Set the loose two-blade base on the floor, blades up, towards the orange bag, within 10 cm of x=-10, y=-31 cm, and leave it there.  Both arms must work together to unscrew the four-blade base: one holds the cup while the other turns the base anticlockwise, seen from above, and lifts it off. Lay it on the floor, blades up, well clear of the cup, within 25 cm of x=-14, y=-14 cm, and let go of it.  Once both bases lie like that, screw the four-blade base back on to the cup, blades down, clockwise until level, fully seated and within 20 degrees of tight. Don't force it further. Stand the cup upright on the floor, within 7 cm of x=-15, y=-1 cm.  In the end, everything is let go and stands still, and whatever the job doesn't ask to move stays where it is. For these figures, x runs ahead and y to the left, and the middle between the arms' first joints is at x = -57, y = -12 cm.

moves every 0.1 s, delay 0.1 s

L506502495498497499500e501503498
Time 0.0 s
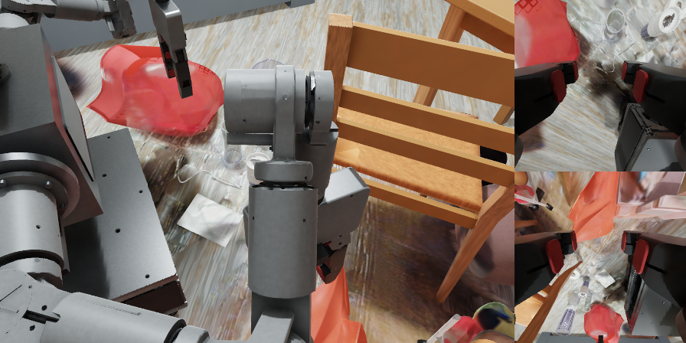C549 R520676328502600500408502461106e507608276 L434699519501600499543499410106e390637539

R500499498 L525505480491489496500e505509494
R500499498 L549509463483479494500e509519488
L568512451476470494500e512528481
L581515448470462495500e512535475
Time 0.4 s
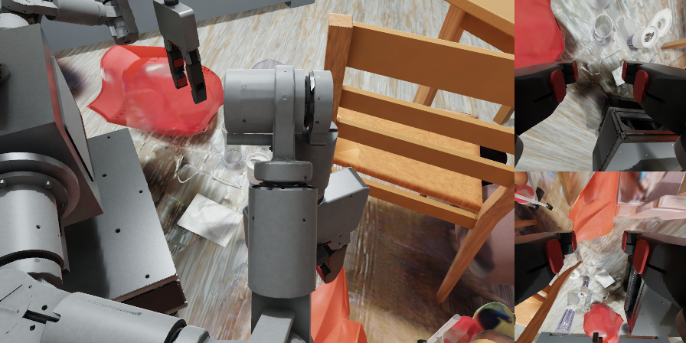C549 R520676328502600500408502461106e507608276 L451703506511597480565477428106e392645534

L586521453466456499500e510541470
L584529462465453504500e508542465
L574540470466454509500e506541462
L559552477467457513500e503539461
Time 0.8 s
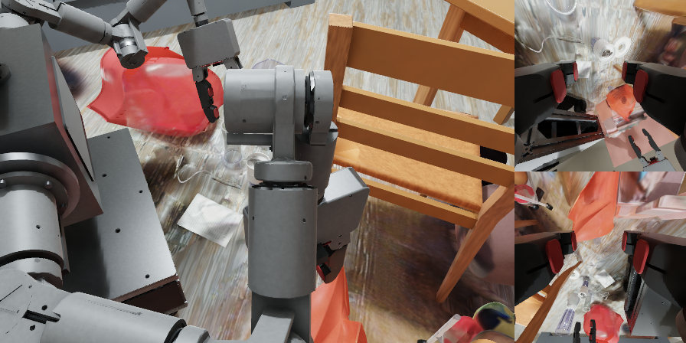C549 R520676328502600500408502461106e507608276 L482714491530582452591461491106e395658523

L542560479470461515500e500534462
L527560480476468515500e498528466
L513551481482477513500e499519473
L506531487489487508500e500510484
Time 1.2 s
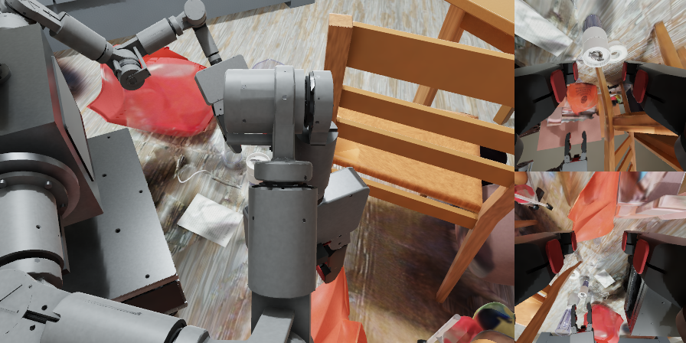C549 R520676328502600500408502461106e507608276 L497741482543569441584492553106e395672509

L503510494495495503500e501502494
L503499498
L503497499
L502497499
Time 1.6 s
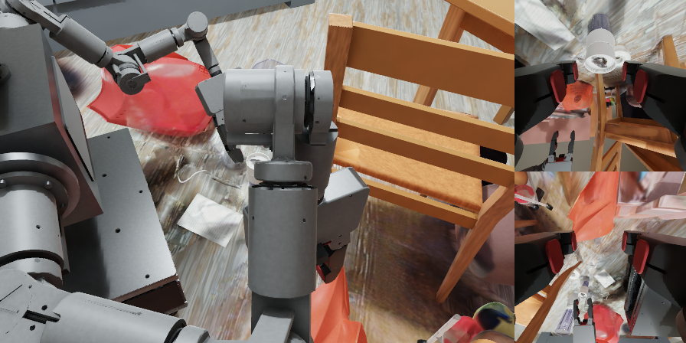C549 R520676328502600500408502461106e507608276 L498744481544567441582497557106e395674506

L501498499
L502498499
L501498499
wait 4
L502504498
L504509496
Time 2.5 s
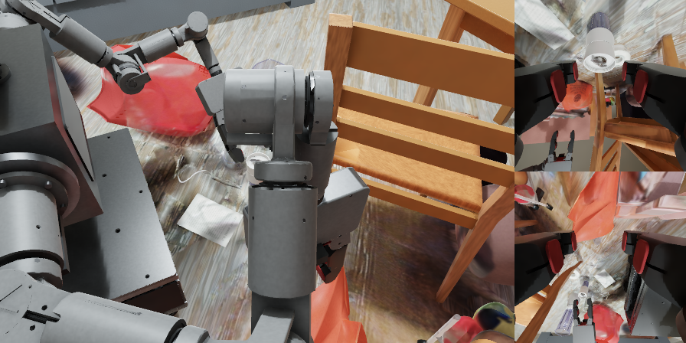C549 R520676328502600500408502461106e507608276 L498744481544567441582497557106e395674506

L504511494
L504512494
L503507497
L502508497
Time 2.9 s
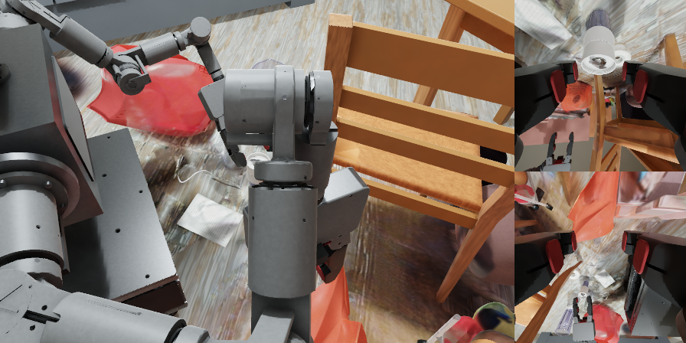C549 R520676328502600500408502461106e507608276 L500748479544567440582497557106e396674505

L503511496
L502507497
L501506498
L502507498
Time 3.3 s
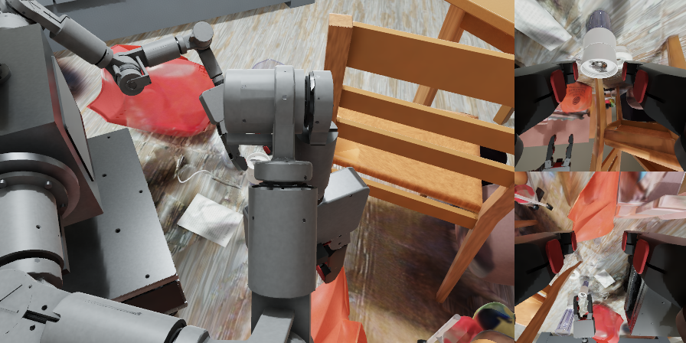C549 R520676328502600500408502461106e507608276 L501751478545567441582496557106e396674504

L502505498500500500460
L501501499500500500460
L500500500500500500460
L500500500500500500460
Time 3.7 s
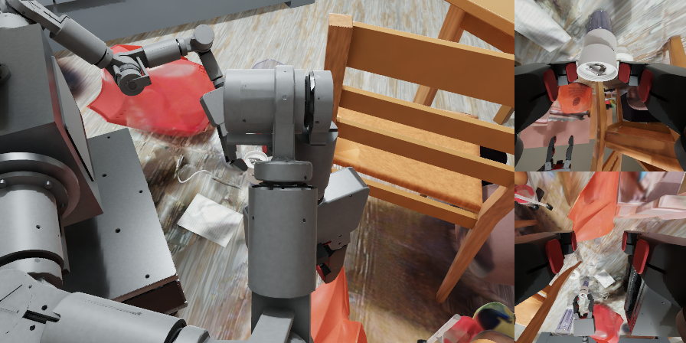C549 R520676328502600500408502461106e507608276 L501753477544567440582497557067e396674504

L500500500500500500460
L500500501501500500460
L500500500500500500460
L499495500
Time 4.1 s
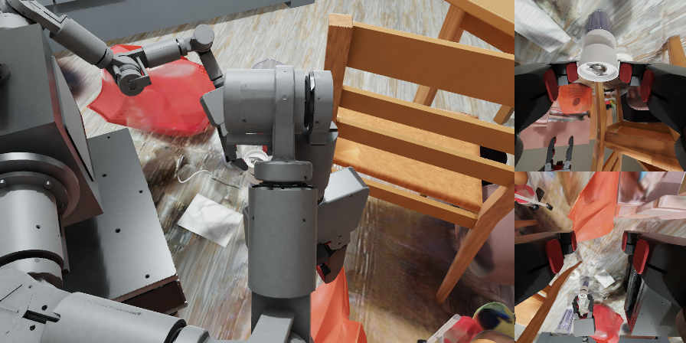C549 R520676328502600500408502461106e507608276 L501753477544567441582496557066e396674504

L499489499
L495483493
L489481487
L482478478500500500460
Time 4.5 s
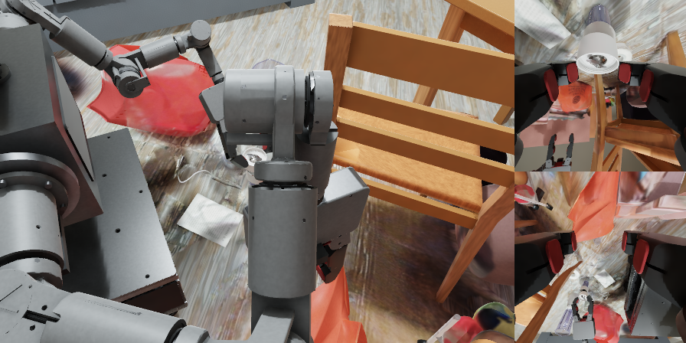C549 R520676328502600500408502461106e507608276 L501747475545567441582496557033e395676502

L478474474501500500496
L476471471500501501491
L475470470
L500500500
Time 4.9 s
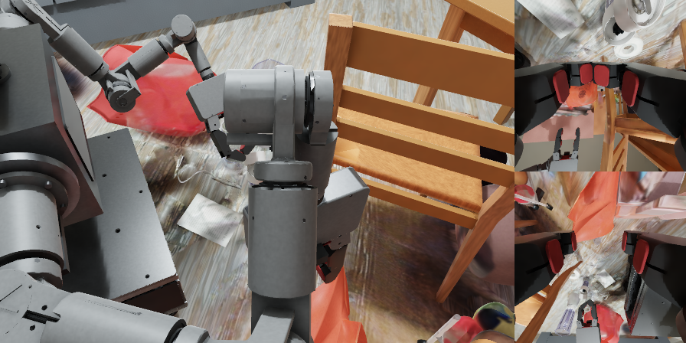C549 R520676328502600500408502461106e507608276 L492735465545567441582496557001e391683493

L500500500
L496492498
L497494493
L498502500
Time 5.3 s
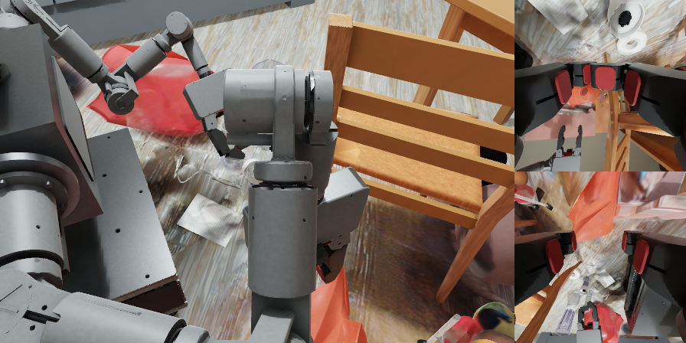C549 R520676328502600500408502461106e507608276 L491733462544567440583496556000e391683491

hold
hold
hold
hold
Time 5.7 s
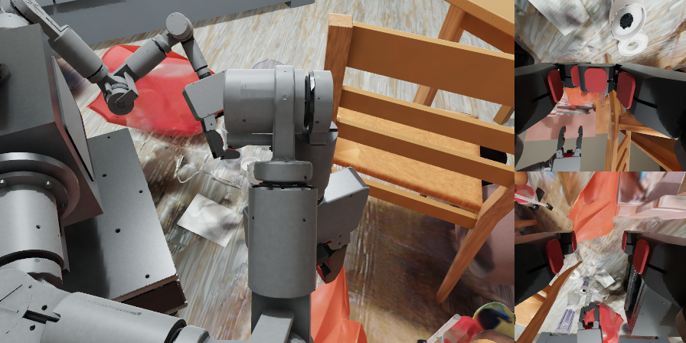C549 R520676328502600500408502461106e507608276 L490733462544567440583496556001e391683491

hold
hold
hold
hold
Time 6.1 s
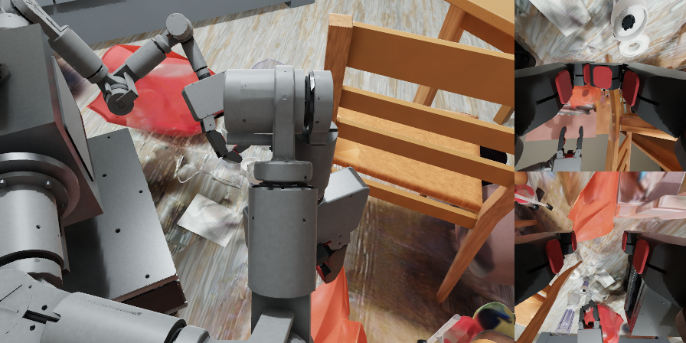C549 R520676328502600500408502461106e507608276 L490734462544567440583497556002e391684491

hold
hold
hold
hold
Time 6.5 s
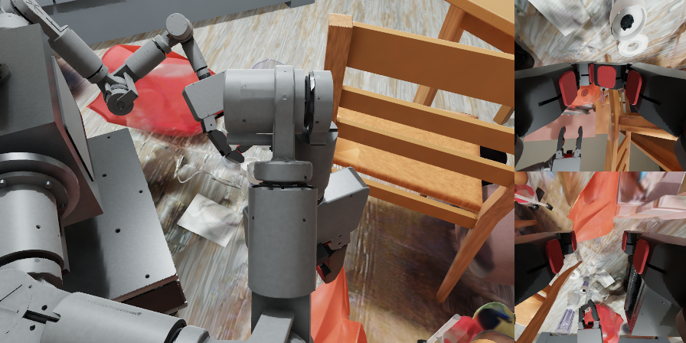C549 R520676328502600500408502461106e507608276 L490734462544567440582496556001e391684491

hold
hold
hold
hold
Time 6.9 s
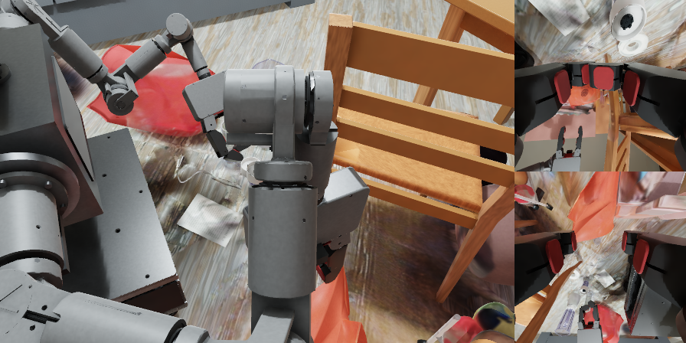C549 R520676328502600500408502461106e507608276 L490734462544567440583497556000e391684491

hold
hold
hold
hold
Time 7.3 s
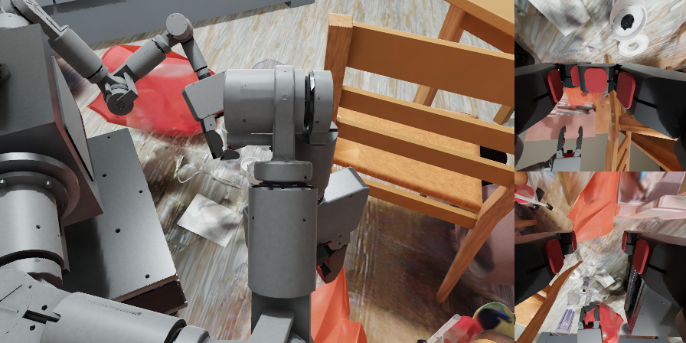C549 R520676328502600500408502461106e507608276 L490734462543567440583497556001e391684491

hold
hold
hold
hold
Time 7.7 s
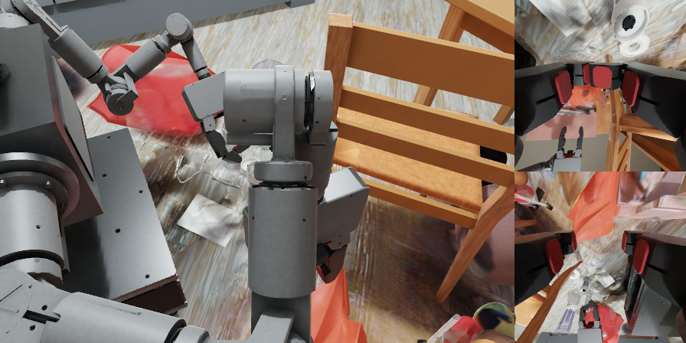C549 R520676328502600500408502461106e507608276 L490734462543567440583497556002e391684491

hold
hold
hold
hold
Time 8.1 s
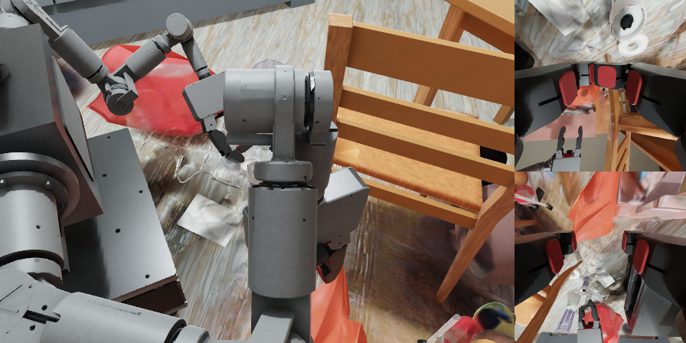C549 R520676328502600500408502461106e507608276 L490734462544567440582496556000e391684491

hold
hold
hold
hold
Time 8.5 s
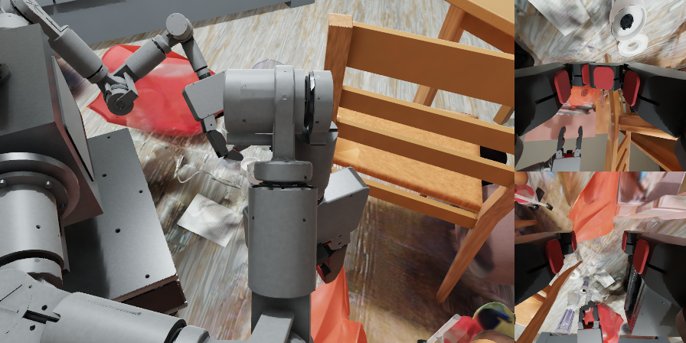C549 R520676328502600500408502461106e507608276 L490734462544567440583496556000e391684491

hold
hold
hold
hold
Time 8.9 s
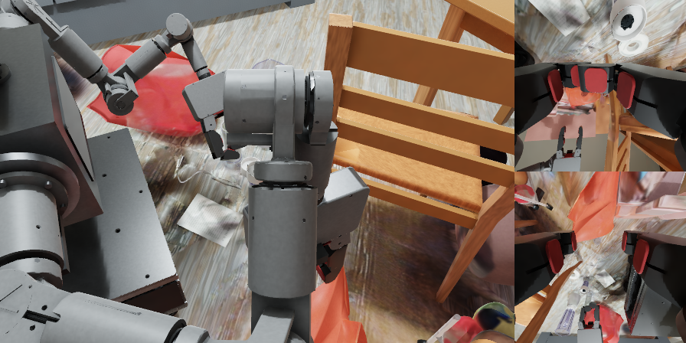C549 R520676328502600500408502461106e507608276 L490734462543567440583497556001e391684491

hold
hold
hold
hold
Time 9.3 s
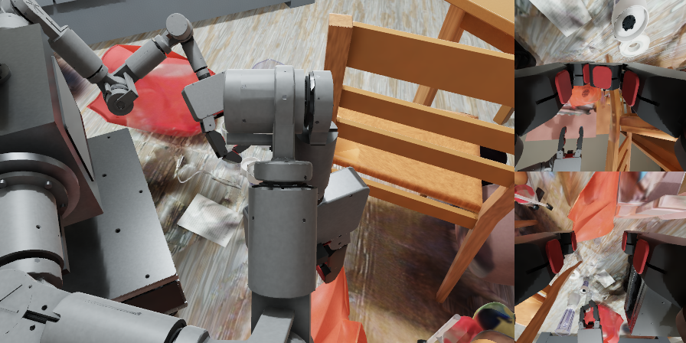C549 R520676328502600500408502461106e507608276 L490734462543567440583497556002e391684491

hold
hold
hold
hold
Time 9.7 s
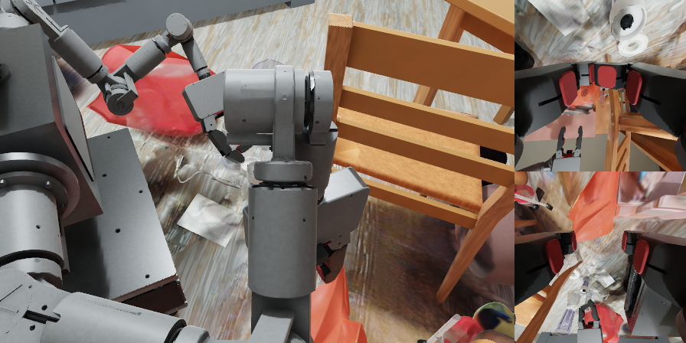C549 R520676328502600500408502461106e507608276 L490734462544567440582496556001e391684491

hold
hold
hold
hold
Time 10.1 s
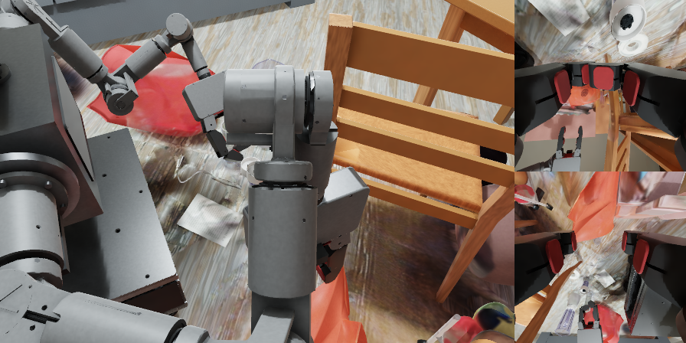C549 R520676328502600500408502461106e507608276 L490734462544567440583497556000e391684491

hold
hold
hold
hold
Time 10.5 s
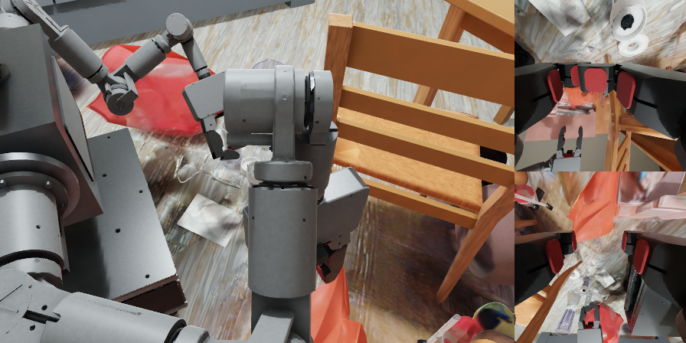C549 R520676328502600500408502461106e507608276 L490734462543567440583497556002e391684491

hold
hold
hold
hold
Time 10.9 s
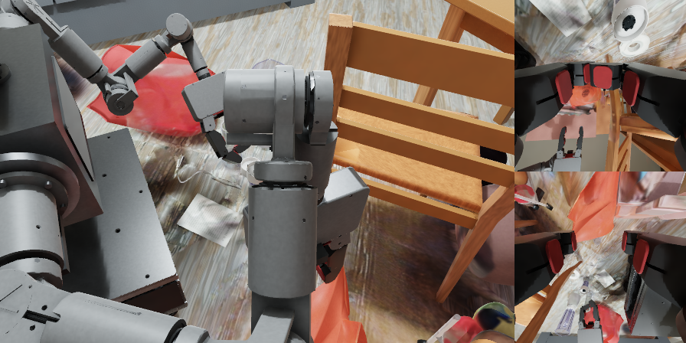C549 R520676328502600500408502461106e507608276 L490734462543567440583497556002e391684491

hold
hold
hold
hold
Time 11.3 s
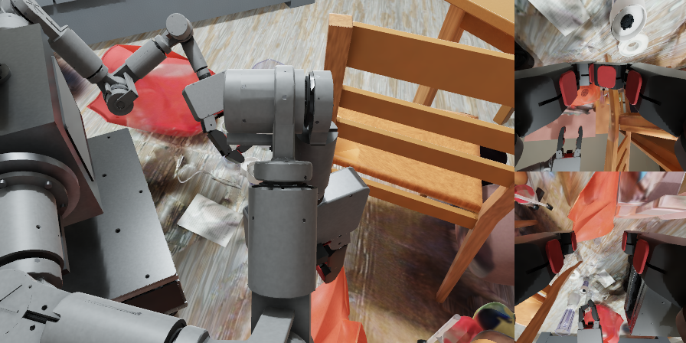C549 R520676328502600500408502461106e507608276 L490734462544567440582496556000e391683491

hold
L501501506503501501540
L501503511507503501540
L502504513509504502540
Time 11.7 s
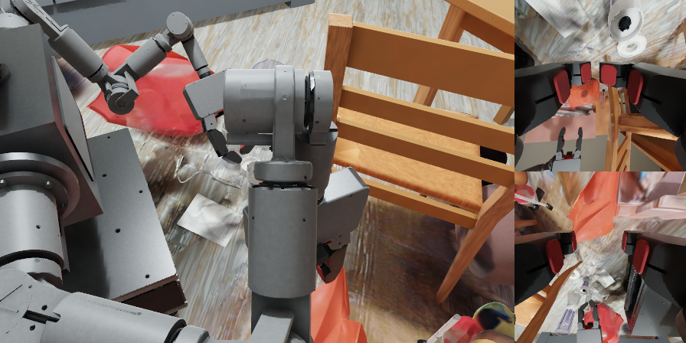C549 R520676328502600500408502461106e507608276 L491734465542570443583495555047e392682493

L502504514509504502540
L502503515508503502540e505490517
L501503515508503502534e505491517
L500502509505502501526
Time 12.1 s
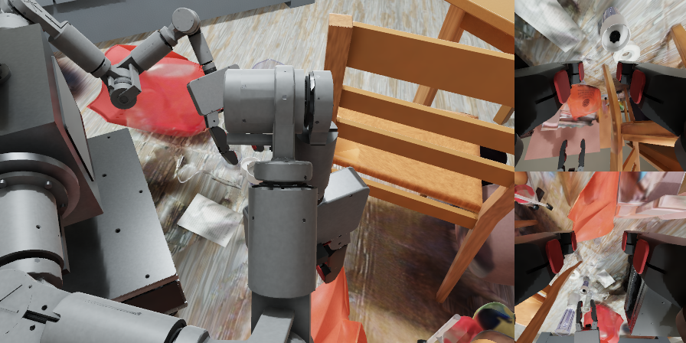C549 R520676328502600500408502461106e507608276 L491736471537578450587491549098e396678497

L501502509505502501510
L501504511507503502500
L502503513508504502500
L502502512507503501500
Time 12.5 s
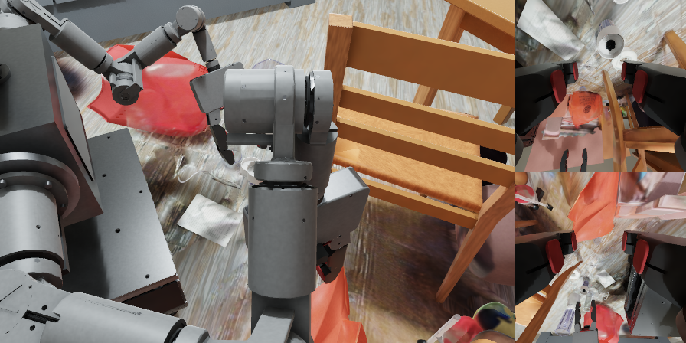C549 R520676328502600500408502461106e507608276 L491737474533583455589489545106e398675500

L501502510506502501500
L501503508505502501500
L501502508505502501500
L501502508505502501500e504492508
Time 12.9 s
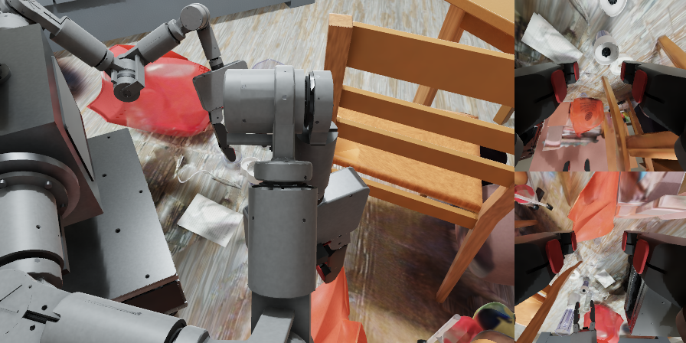C549 R520676328502600500408502461106e507608276 L492738478531586460590487542106e400673501

L501501507504502501500e503493508
L500502507504502501500
L501501506504502501500
L501501505503501501500
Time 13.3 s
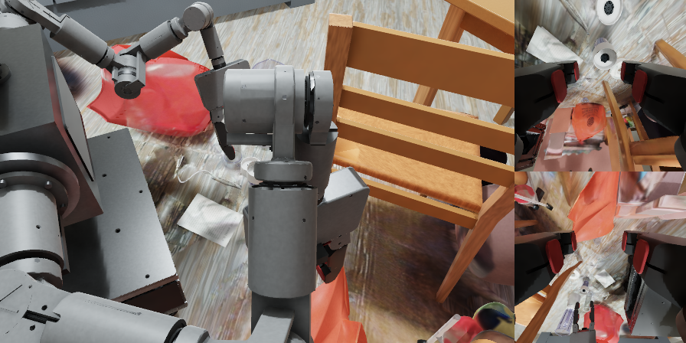C549 R520676328502600500408502461106e507608276 L491739480528589465591486538106e402670503

L501501504502501501500
L500501504502501501500
L500501504503501500500
L500501503
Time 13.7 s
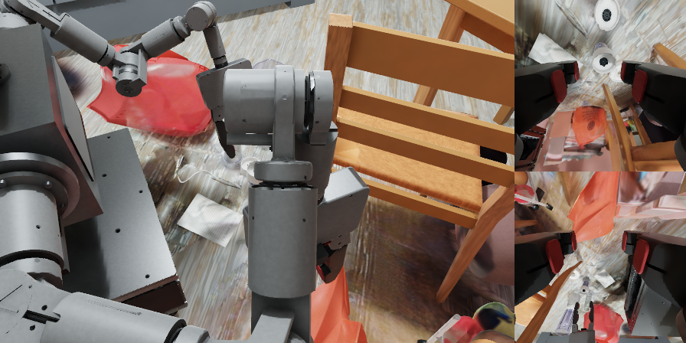C549 R520676328502600500408502461106e507608276 L492739483526591468592486536106e403668503

L501501502
L501501502501501501500
L500500503
L501499503502501500500
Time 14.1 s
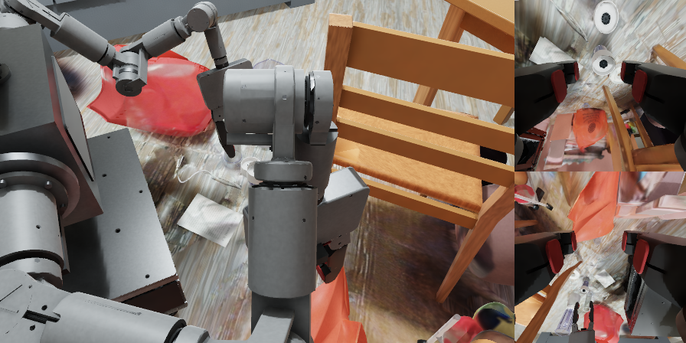C549 R520676328502600500408502461106e507608276 L492740484525592469593486535106e404668503

L500501502
L500501503
L500501502502500500500
L500501502
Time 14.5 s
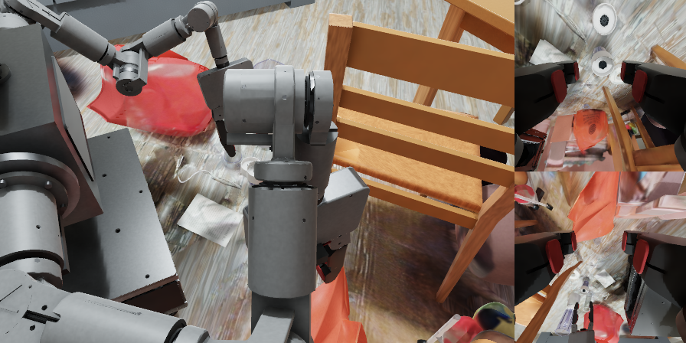C549 R520676328502600500408502461106e507608276 L492740485525592471593485534106e404667504

L500501502501501501500e501496505
L500500503501501501500e502495506
L501500503502501500500
L501500502
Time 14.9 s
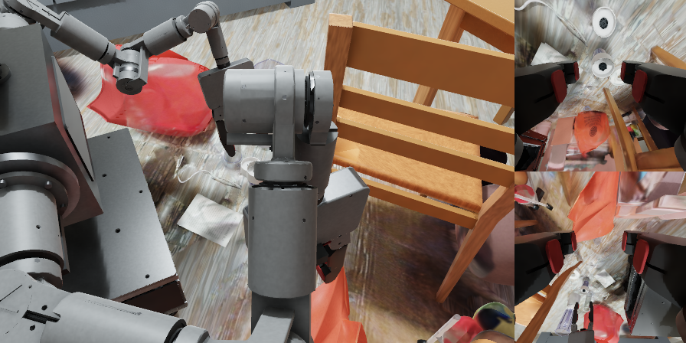C549 R520676328502600500408502461106e507608276 L492740485524593473593485532106e405666504

L500501502
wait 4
L500508501503501501500e503499497
L501529505508503504500e507498492
L500551513515505506500e510497486
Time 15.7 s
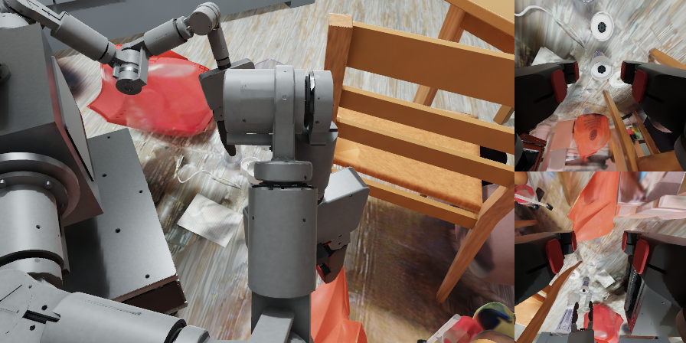C549 R520676328502600500408502461106e507608276 L492743487523595477594485531106e406666504

L500560523521508506500e512498482
L501556529523511505500e512497480
L504542530521511503500e511496482
L504524521514508502500e507497488
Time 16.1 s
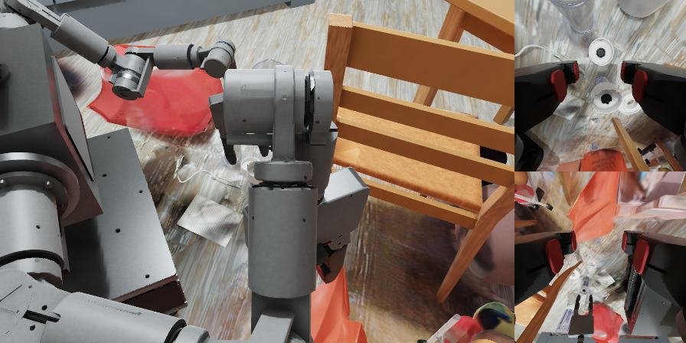C549 R520676328502600500408502461106e507608276 L492766497513599503598486515106e410665497

L503508509506503501500e504498494
hold
hold
hold
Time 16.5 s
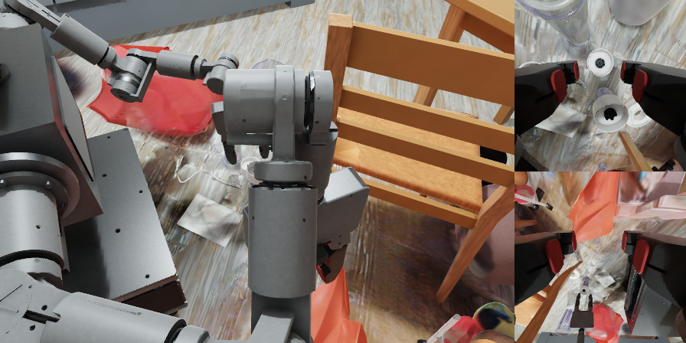C549 R520676328502600500408502461106e507608276 L492771500512599511599487509106e411664494

hold
L501506501
L501511502
L501513503
L502513503
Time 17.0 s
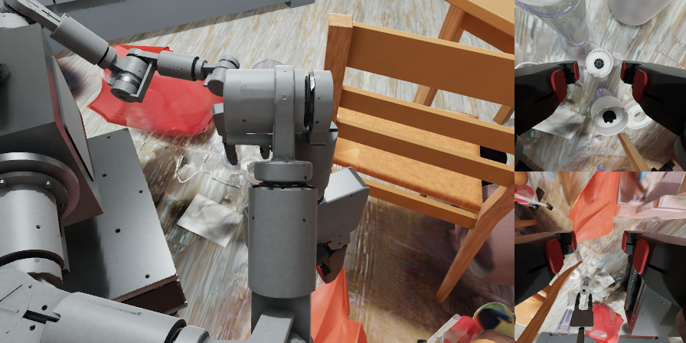C549 R520676328502600500408502461106e507608276 L493773501512599511599487509106e412664494

L502509503
L501508502e501496506
L502509502e501496507
L501510503
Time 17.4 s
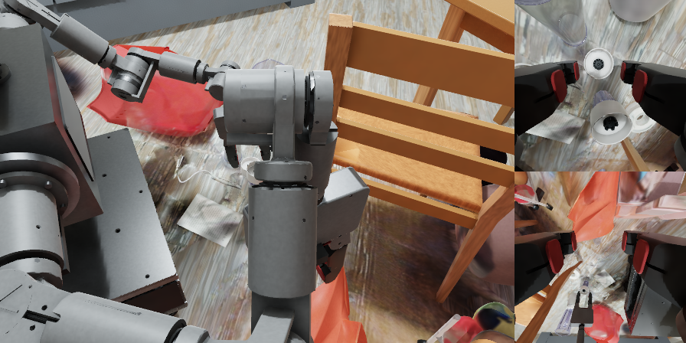C549 R520676328502600500408502461106e507608276 L494778501513599511599487508106e412663494

L501506502
L501505501
L501506502
L501507501
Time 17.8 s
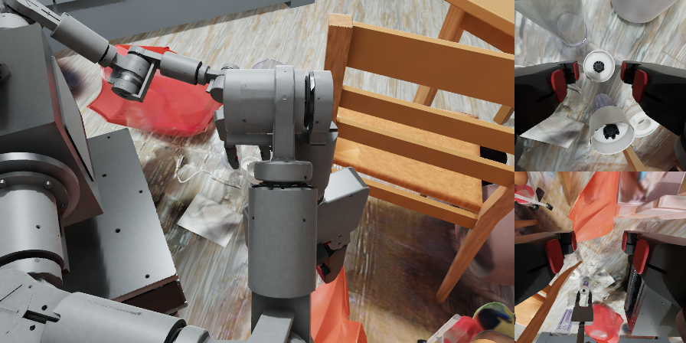C549 R520676328502600500408502461106e507608276 L494781503512599511599487509106e413662495

L501506501
L501504501e501497505
L501504501e501496505
L501505500
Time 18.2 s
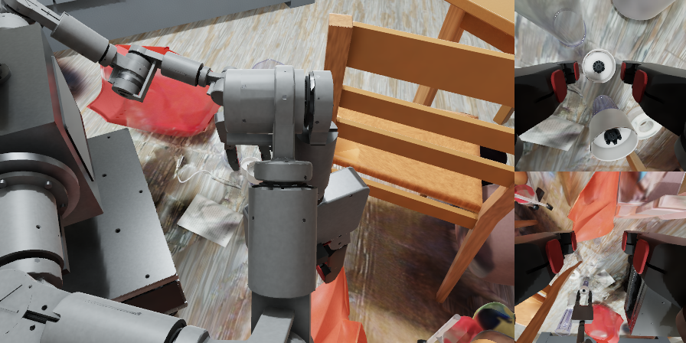C549 R520676328502600500408502461106e507608276 L495783502512599511599487508106e414661494

L500505501
L500504501
L501503500
L500503500
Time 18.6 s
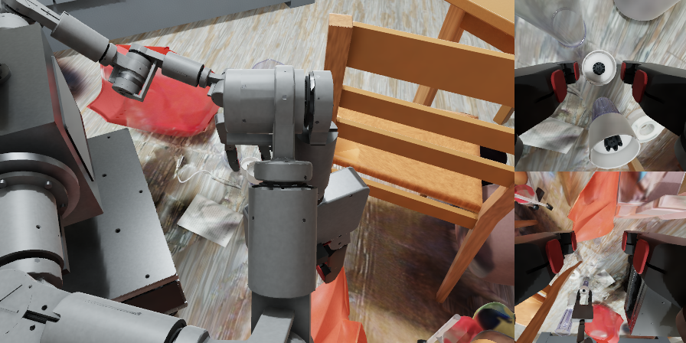C549 R520676328502600500408502461106e507608276 L494785503512599511599487509106e414660494

L500503500
L500503500
L501502500
L501502500e501497504
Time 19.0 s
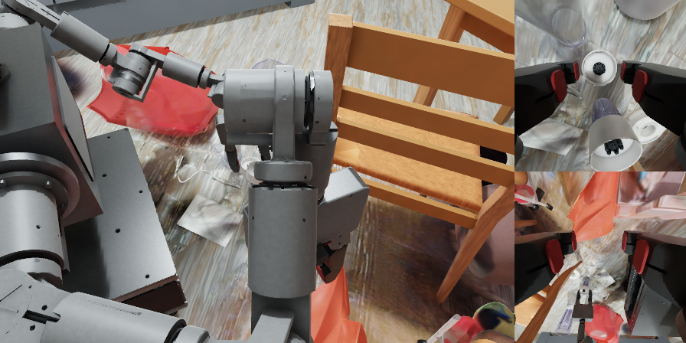C549 R520676328502600500408502461106e507608276 L494786503512599511599487509106e415660494

L500502500e501497505
L500502500
L500503501
L500503501
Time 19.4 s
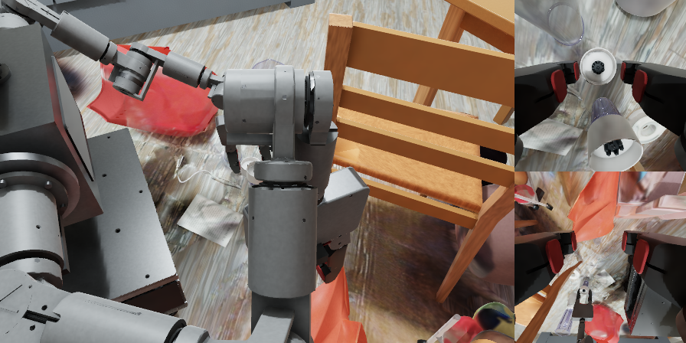C549 R520676328502600500408502461106e507608276 L495787503512599511599487509106e415659494

L501502500
L501502499
L500502500
L500502500
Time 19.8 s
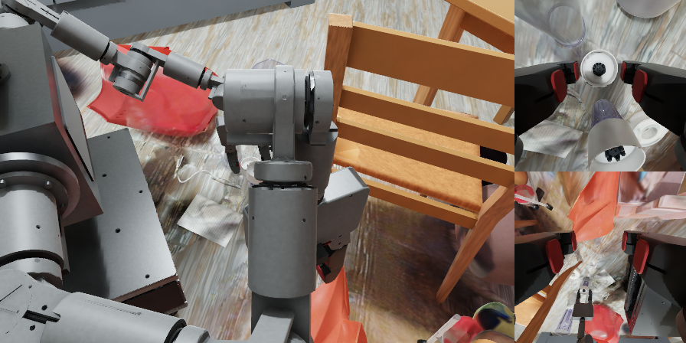C549 R520676328502600500408502461106e507608276 L495788504512599511599487509106e416658493

L500501500500500500460
L500500500500500500460
L500500501500500500460
L500500500500500500460
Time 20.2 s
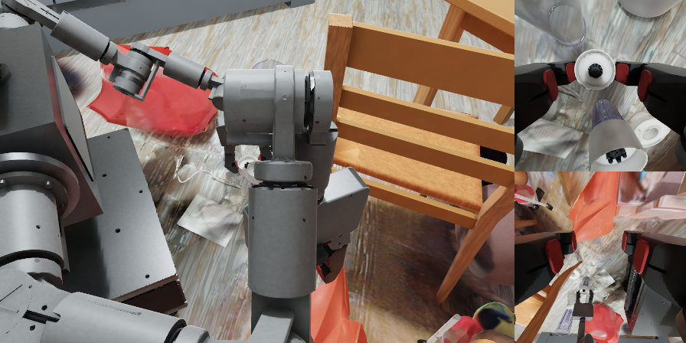C549 R520676328502600500408502461106e507608276 L494789503512599511599487509057e416658493

L500500500500500500460
L500500500500500500460
L500500500500500500460
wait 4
L500496500
L500492500
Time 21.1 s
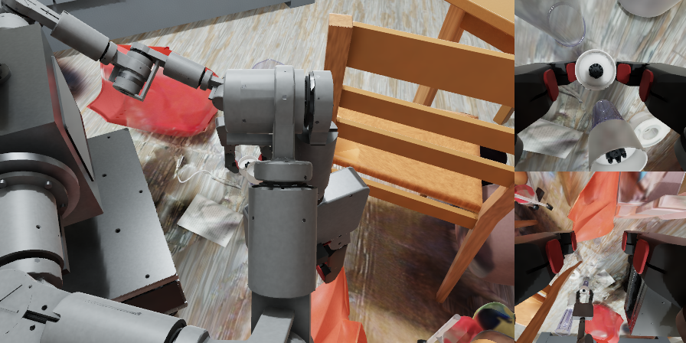C549 R520676328502600500408502461106e507608276 L494788503512599511599487509057e416658493

L498486498
L494482497
L490477494
L487473493
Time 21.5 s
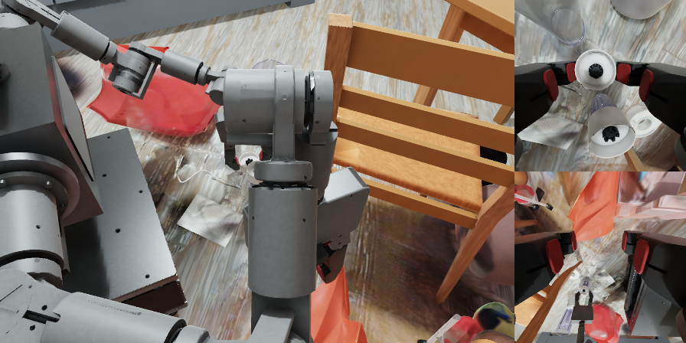C549 R520676328502600500408502461106e507608276 L495781501513599510599486508057e413660497

L489477495
L492484496
L496493498
L499498500
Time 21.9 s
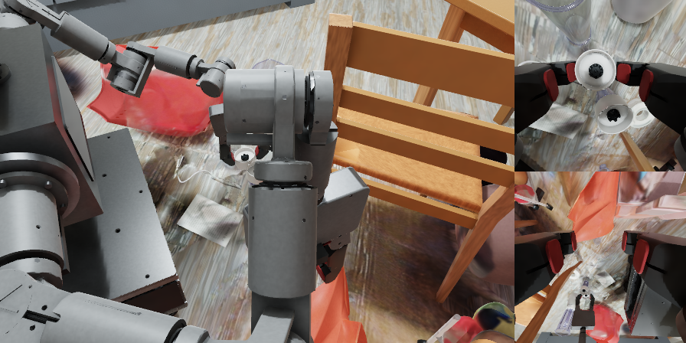C549 R520676328502600500408502461106e507608276 L491772499513599511599486508057e410662502

hold
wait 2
L496496498497499500490e496501506
L489484493488496500490e489501519
L485463490479493499490e481499533
